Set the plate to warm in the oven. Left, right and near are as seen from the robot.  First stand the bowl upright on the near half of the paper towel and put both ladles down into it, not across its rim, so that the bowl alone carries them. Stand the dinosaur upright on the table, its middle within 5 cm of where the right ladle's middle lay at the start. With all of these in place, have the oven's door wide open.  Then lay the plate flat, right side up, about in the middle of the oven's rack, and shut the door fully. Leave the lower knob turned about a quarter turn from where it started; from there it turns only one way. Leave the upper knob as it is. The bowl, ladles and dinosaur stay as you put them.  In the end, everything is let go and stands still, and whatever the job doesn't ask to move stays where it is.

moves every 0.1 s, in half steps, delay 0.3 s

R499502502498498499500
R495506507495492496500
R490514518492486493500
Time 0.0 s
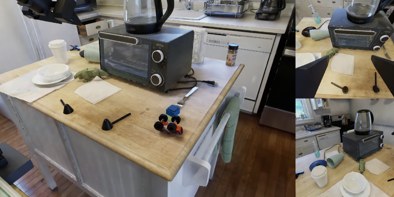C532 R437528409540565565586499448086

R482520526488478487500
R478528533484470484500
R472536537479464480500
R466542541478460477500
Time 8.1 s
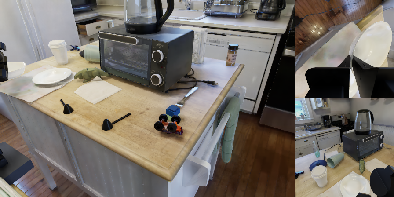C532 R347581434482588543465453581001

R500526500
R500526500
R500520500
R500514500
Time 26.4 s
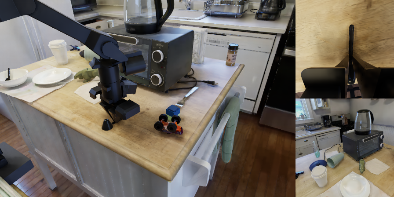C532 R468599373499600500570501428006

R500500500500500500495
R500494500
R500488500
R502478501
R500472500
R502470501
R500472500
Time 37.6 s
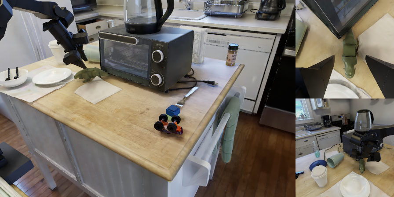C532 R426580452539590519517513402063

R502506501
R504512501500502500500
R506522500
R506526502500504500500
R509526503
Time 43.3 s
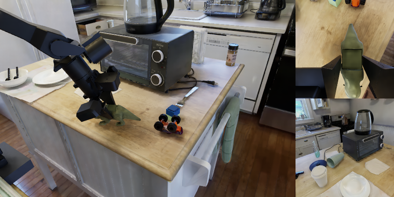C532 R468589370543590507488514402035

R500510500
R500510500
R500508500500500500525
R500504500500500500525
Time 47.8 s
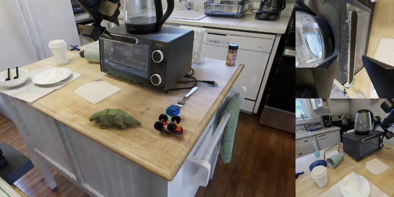C532 R466541435538577552455564438048

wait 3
R498506499500500500487
R497512497500502500487
R502518501
R506520506
R509520512
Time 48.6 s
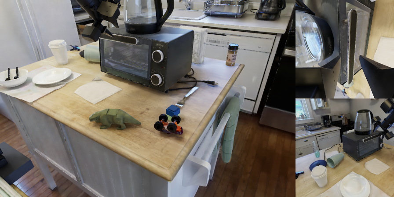C532 R466543435538577551455564437033

R510520514
R510520514
R512520515
R510518514
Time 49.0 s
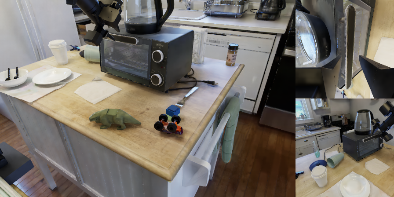C532 R467547437538577552455564438036

R511516512
R507512509
R506510506
R501504498503500499492
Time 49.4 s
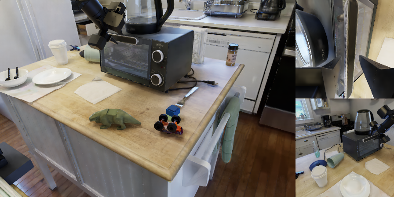C532 R469551439538577551455564437036

R494502492500500500492
R487502483
R485502478
R483502477
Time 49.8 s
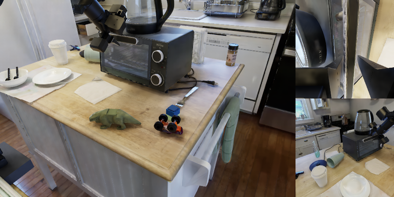C532 R469552440538577552455564438027

R485504478
R485506478
R482506479
R484506479502500501495
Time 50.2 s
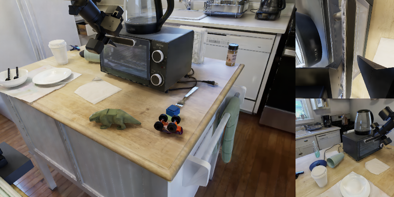C532 R466553436538577551455564438027

R485506478500500500495
R484508479500500500495
R482510479
R484508479
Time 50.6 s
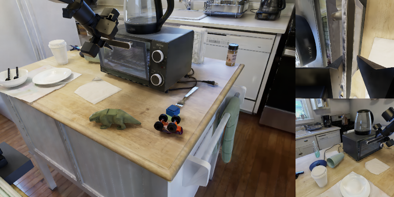C532 R463554431538577552455564438023

R484510479
R486512480
R486512480
R486512480
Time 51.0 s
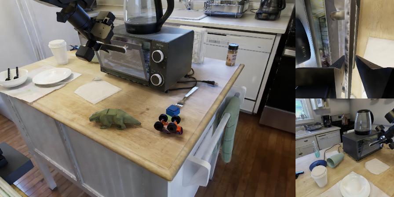C532 R460556427538577552455564438021

R486512480
R486514480501500498495
R488514481501500498495
R487516483500500500495
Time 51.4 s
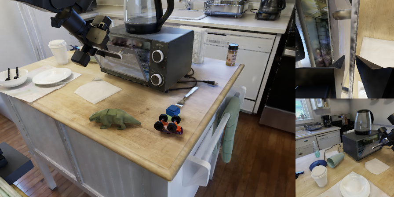C532 R457559423538577552455564438021

R487516483
R489516483
R489516483
R488518485
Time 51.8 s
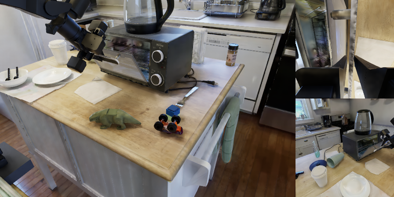C532 R454562419538577551455564438014

R488516485
R488518485
R490518486
R490520486503500497500
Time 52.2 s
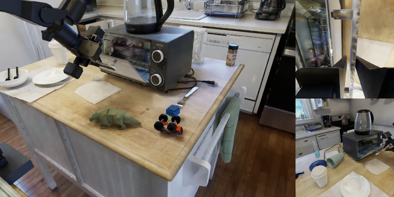C532 R451566416538577551455564437014

R490518486
R491520488503500497500
R491520488505500498500
R491522488
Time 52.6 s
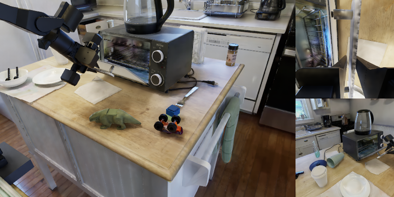C532 R449571412539576552456565438014

R493522491503500497500
R494522492
R494522492503500497500
R494522492505500498500
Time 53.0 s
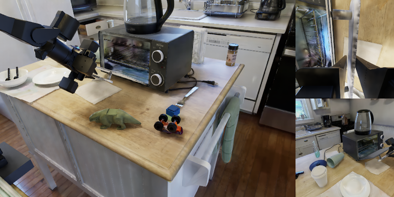C532 R447575410540575554456567440014

R494522492505500498500
R494524492503500497500
R496524494503500497500
R496524494503500497500
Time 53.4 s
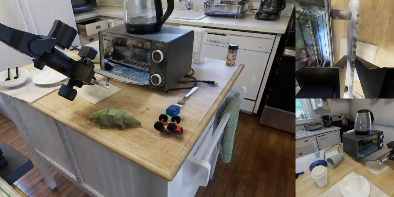C532 R445581408541573555458569441014

R498522495503500497500
R497520497
R499518497503500499500
R499518497
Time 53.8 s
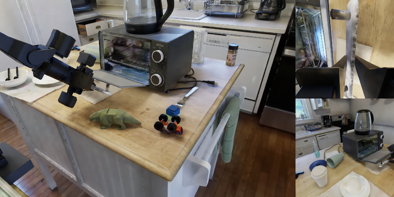C532 R445585407542570557459571443014

R497520497501500498500
R497520497
R499518496501500498500
R496508492500500500508
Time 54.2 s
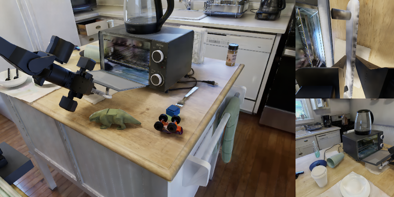C532 R445588407543569559460573444015

R491498490500500500508
R490488486500500500506
R490480486
R488480485
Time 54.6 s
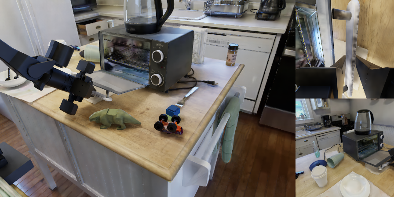C532 R444590406543568559460573444021

R490480486
R491476488
R491476488
R493476491
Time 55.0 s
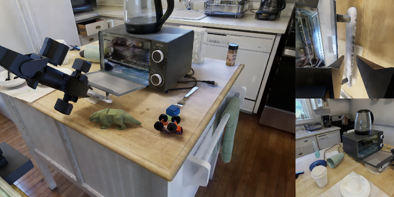C532 R441587403543568559460573444024

R493476491
R494478492
R496484494
R497490497
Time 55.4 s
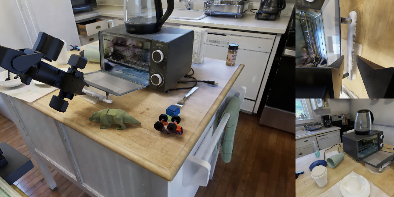C532 R440583401543568559460573444024

R498494499
hold
hold
hold
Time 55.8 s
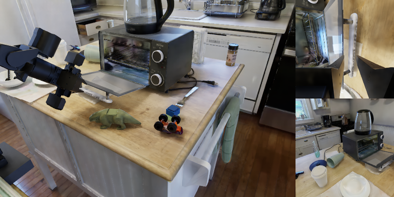C532 R439580400543568559460573445024

R495498509500498500500
R479498529497488501500
R453500555497476503500
R428502577497466503500
R403506589495460502500
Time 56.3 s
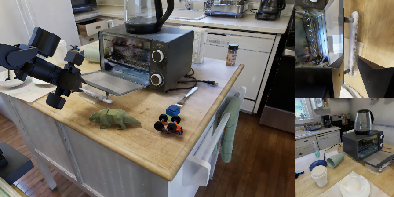C532 R438580401542568559461573443024

R383508592493454502500
R367510589491452501500
R360512578493454502500
R362514562493456502500
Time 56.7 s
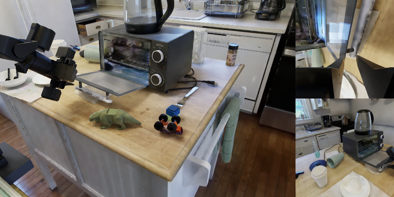C532 R419581419522572566478570432024

R374514545493462502500
R401510529494472500500
R438508514496482501500
R475504506500492500500
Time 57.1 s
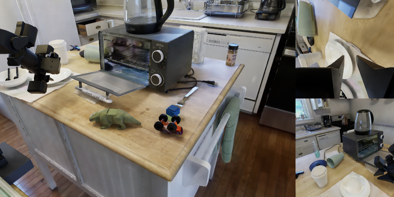C532 R395583430503575566497566425024

R497502501
hold
hold
hold
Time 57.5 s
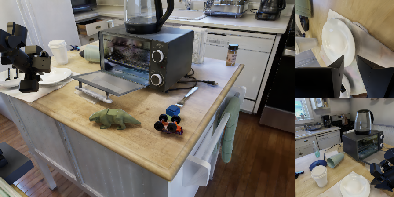C532 R384584433496576565506565424024

hold
R499508497
R497514497
R499520504
R500522513
R500522517
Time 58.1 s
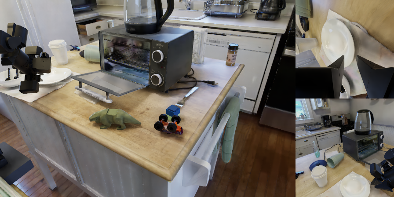C532 R384585433496576565506565424024

R500522519
R499520521
R499520521
R500516517
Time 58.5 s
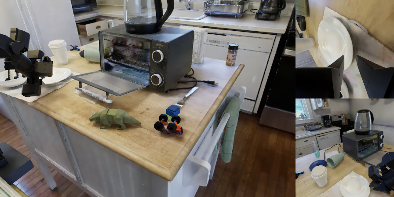C532 R384590435496576565506565424024

R498512512
R499510510
R499508508
R501506504500500500476
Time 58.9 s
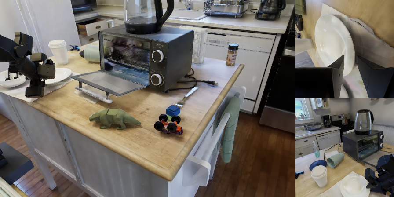C532 R383594438496576565506565424024

R501502503500500500476
R501500503500500500489
R500502500498500499491
R500502500498500499491
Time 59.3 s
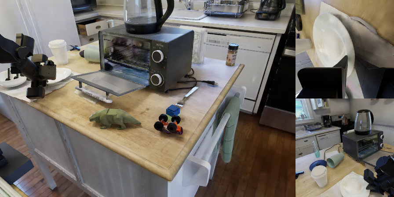C532 R383595439496576565506565424010

R501502498500500500491
R500496500502500501491
R501490503506500500491
R499480504510500501491
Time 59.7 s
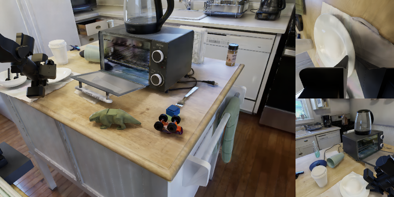C532 R383595440496576565506565424009

R499476504512500502492
R500472506515500501493
R500472506515500501494
R500470506519500500494
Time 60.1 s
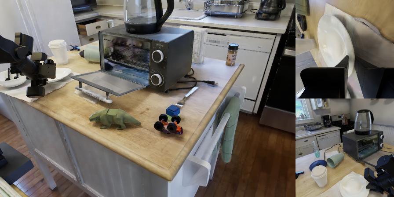C532 R383592440496573568505568427007

R499472508521500501495
R498472506521500501500
R498470506521500501500
R501468504523500502500
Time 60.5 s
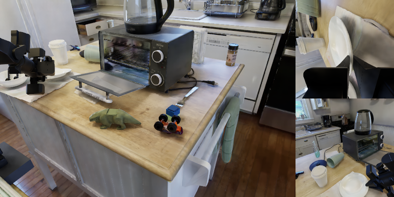C532 R383587442495563577505577437002

R501470503523500502499
R500466500525500502499
R501466498523500502499
R500470500519500500499
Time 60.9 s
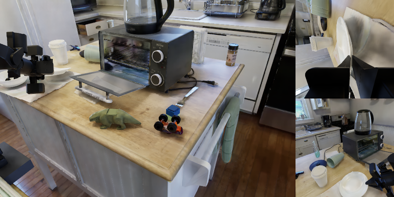C532 R383582442495552585504585448001

R499474502517500500499
R499484502510500501499
R499490502
R500494500
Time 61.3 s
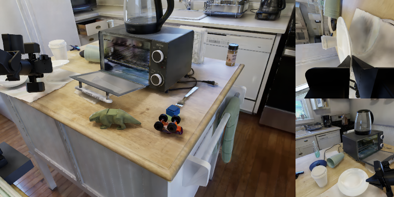C532 R383578442494541591504591459001

R500494500
R499494502
R499494502
R499496502
R499496502
hold
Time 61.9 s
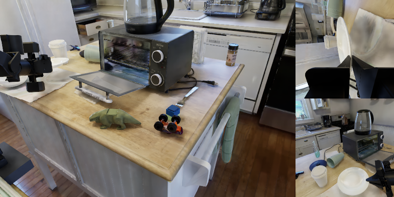C532 R383577442494539592504592461001

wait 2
R518492498501504498499
R564484487503518499499
R621470470503534499499
R663460445504546499499
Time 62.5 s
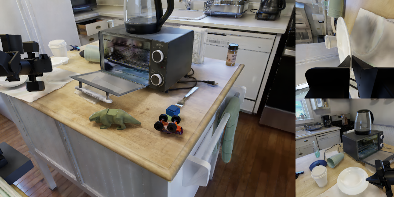C532 R384576442494539592503592461001

R684456418504554499499
R680460394504558499499
R658464382504556499499
R628472384503550499499
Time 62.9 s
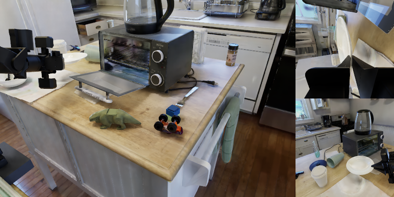C532 R414568432523536591493593465001

R591482403503540499499
R554490436501524498499
R520496473501510498499
R505500493
